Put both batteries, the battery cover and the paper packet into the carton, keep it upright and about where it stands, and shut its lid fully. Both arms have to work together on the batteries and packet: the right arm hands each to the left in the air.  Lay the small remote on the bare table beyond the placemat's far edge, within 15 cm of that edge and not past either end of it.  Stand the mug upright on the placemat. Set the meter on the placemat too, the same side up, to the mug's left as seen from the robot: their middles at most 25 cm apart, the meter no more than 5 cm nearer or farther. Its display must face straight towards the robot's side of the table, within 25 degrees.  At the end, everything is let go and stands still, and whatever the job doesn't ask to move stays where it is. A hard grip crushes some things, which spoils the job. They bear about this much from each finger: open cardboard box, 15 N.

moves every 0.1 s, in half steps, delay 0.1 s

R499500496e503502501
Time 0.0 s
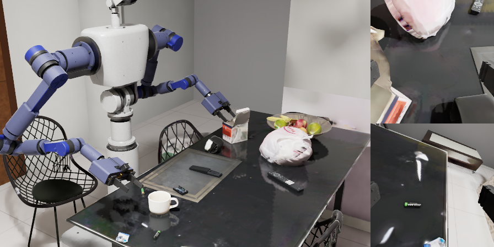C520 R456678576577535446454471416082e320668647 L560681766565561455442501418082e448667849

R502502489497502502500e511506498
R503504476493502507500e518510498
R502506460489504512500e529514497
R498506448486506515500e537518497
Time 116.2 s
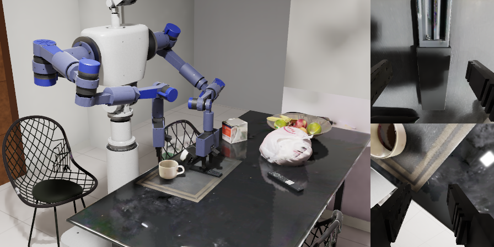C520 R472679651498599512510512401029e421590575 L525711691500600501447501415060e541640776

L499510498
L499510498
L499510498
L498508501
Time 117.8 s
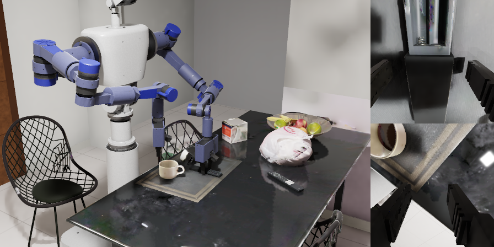C520 R472679651498599512510512401029e421590575 L525718690500600501448501414053e539643775

L500500500499500498460
L500500500499500498467
L500500500500500500467
L500500500500500500467
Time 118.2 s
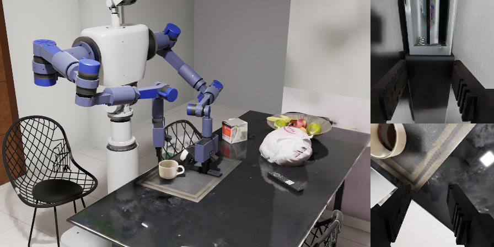C520 R472679651498599512510512401029e421590575 L524718690500600501448501415033e539642775

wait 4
L500456500
L500410500
L503440498
L502486499
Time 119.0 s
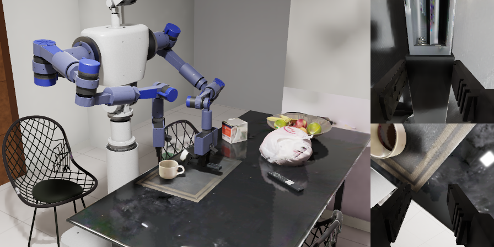C520 R472679651498599512510512401029e421590575 L524708690500600500448500415033e541640775

hold
hold
L505504497501494502490e501498497
L521510488501478502490e499492488
L541518479503460501490e499486481
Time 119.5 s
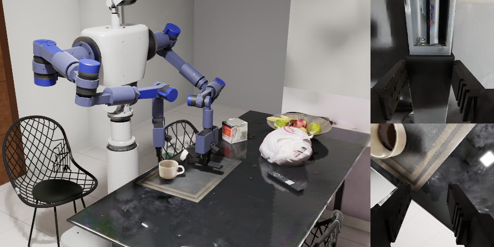C520 R472679651498599512510512401029e421590575 L526708689500600501452501412033e541639774

L558524472503444501490e498480472
L573524469503430501490e496476466
L585522468503422501490e496472462
L593518470502420499490e495468460
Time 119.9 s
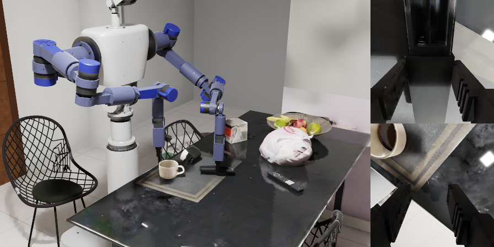C520 R472679651498599512510512401029e421590575 L540713684498600503499503400034e541635768

L594510474501420497490e493468461
L590504480498426497490e493472466
L579500485498436497490e492476471
L561496490498452497490e494480477
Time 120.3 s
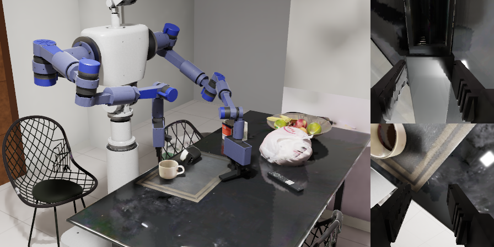C520 R472679651498599512510512401029e421590575 L560716679498600502555502417034e540629761

L536496492498472497490e498488489
L512498497499490498490e499496496
hold
hold
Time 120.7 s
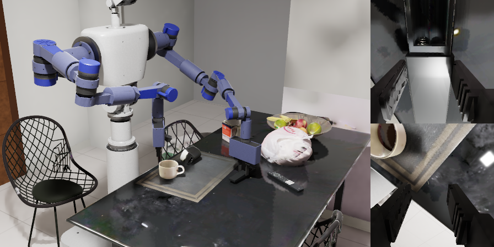C520 R472679651498599512510512401029e421590575 L566716678500600501570501428034e539626758

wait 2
L500502500
L500506500
L500508500
L500508500
L500508500
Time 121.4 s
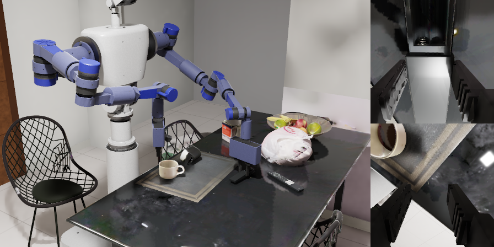C520 R472679651498599512510512401029e421590575 L567716677500600500570500429034e538627758

L500508500
L500508500
L498508501
L498508501
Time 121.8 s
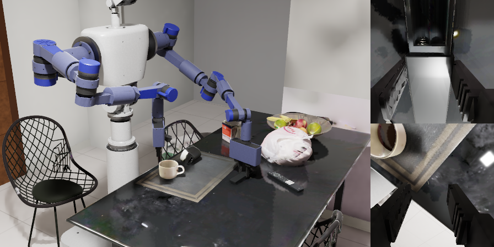C520 R472679651498599512510512401029e421590575 L567718677500600500570500428034e538627757

L499508498
L500508500
L500500500
L500500500
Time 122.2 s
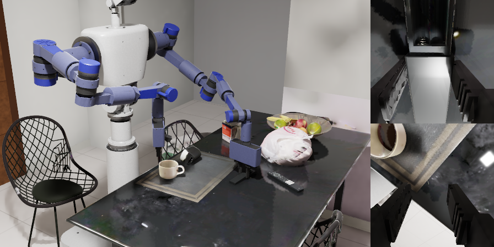C520 R472679651498599512510512401029e421590575 L567718677500600500570500428034e537627757

L498502501
L500498500
L501496502
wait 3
L500502500500500500522
L499502498500500500522
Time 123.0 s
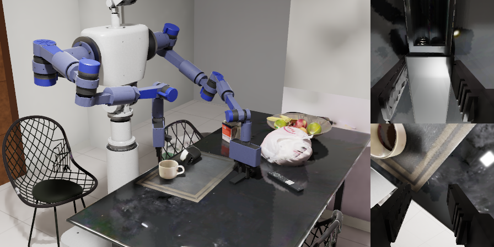C520 R472679651498599512510512401029e421590575 L567718677500600500570500428036e537627757

L499500498500500500516
hold
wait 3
L500474500
L500446500
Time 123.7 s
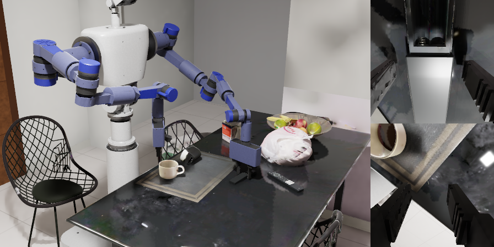C520 R472679651498599512510512401029e421590575 L567718677500600500570500428054e537627757

L503422501
L503408501
L504418499
L504434499
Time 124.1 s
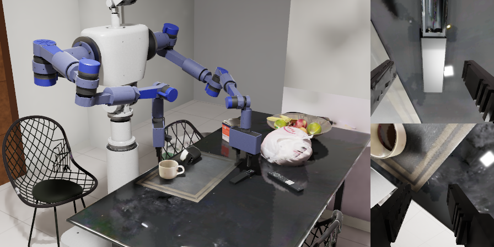C520 R472679651498599512510512401029e421590575 L566701677500600500570500428054e544622761

L503466501
L502492499
hold
hold
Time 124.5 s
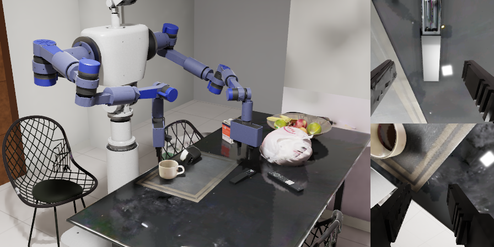C520 R472679651498599512510512401029e421590575 L567695677500600500570500428054e546619762

hold
hold
hold
hold
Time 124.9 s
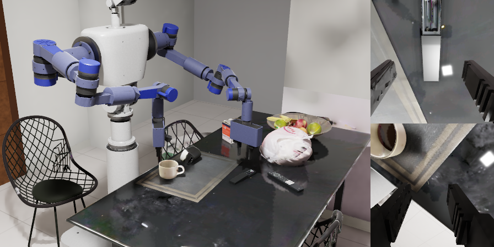C520 R472679651498599512510512401029e421590575 L567695677500600500570500428054e546619762

hold
hold
hold
hold
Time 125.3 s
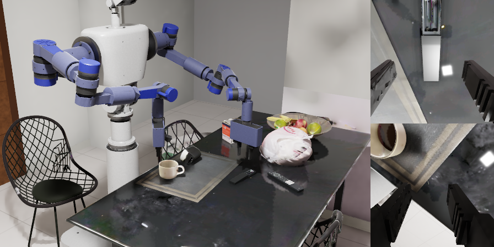C520 R472679651498599512510512401029e421590575 L567695677500600500570500428054e546619762

hold
hold
hold
hold
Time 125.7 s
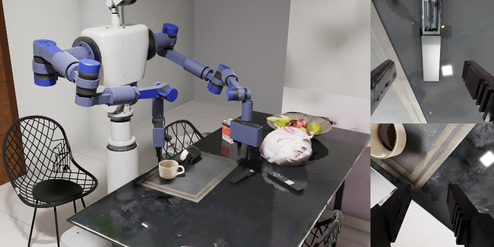C520 R472679651498599512510512401029e421590575 L567695677500600500570500428054e546619762

done
